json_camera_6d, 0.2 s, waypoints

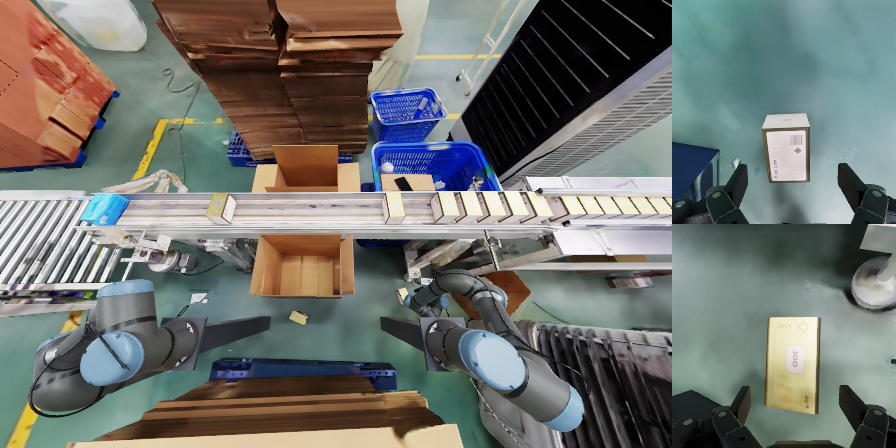R 563 570 1434, -30 28 91, 91 -21 37, 88. L -932 758 1271, 18 40 90, -15 -89 43, 87. Camera 779, -1 -40 -92
{"right": {"position": [0.563, 0.570, 1.434], "rotation": [-0.290, -0.938, 0.190, 0.907, -0.206, 0.366], "gripper": 0.088}, "left": {"position": [-0.932, 0.758, 1.271], "rotation": [-0.974, 0.205, 0.098, -0.145, -0.893, 0.427], "gripper": 0.087}}

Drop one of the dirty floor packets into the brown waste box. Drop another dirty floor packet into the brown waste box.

{"right": {"position": [0.563, 0.570, 1.434], "rotation": [-0.290, -0.938, 0.190, 0.907, -0.207, 0.366], "gripper": 0.088}, "left": {"position": [-0.886, 0.775, 1.322], "rotation": [-0.960, 0.255, 0.117, -0.190, -0.897, 0.398], "gripper": 0.088}}
